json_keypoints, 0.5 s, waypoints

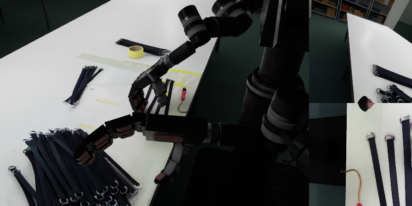R 398 16 87, 18 76 -63, 28 -65 -70, 104, tips -35 86 167, 34 195 215, 30 222 190, 30 242 160. L 282 479 209, 57 -2 -82, -53 -77 -35, 122, tips -34 -91 164, 69 -223 214, 65 -250 188, 62 -267 155. Camera 134 862 704, 26 -78 -57, -95 -32 0
{"right": {"points": [376.9, -74.3, 162.9, 380.4, 57.0, 131.0, 415.8, -24.1, 43.6], "thumb": [-34.5, 85.5, 166.7], "index": [34.3, 195.4, 215.0], "middle": [30.5, 221.5, 190.5], "ring": [29.6, 241.6, 160.4]}, "left": {"points": [213.6, 482.0, 307.2, 244.9, 424.5, 184.1, 319.9, 534.4, 233.6], "thumb": [-34.3, -91.1, 164.1], "index": [68.9, -223.0, 214.2], "middle": [65.4, -249.8, 188.3], "ring": [61.6, -267.2, 155.2]}}

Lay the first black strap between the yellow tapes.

{"right": {"points": [388.0, -69.0, 155.1, 380.6, 62.1, 123.1, 422.8, -15.8, 35.8], "thumb": [-35.7, 85.2, 166.4], "index": [33.4, 195.4, 215.1], "middle": [31.5, 218.2, 187.5], "ring": [28.9, 242.5, 161.2]}, "left": {"thumb": [-34.3, -91.2, 164.0], "index": [68.8, -223.0, 214.2], "middle": [65.1, -249.7, 188.3], "ring": [60.9, -267.0, 155.2]}}
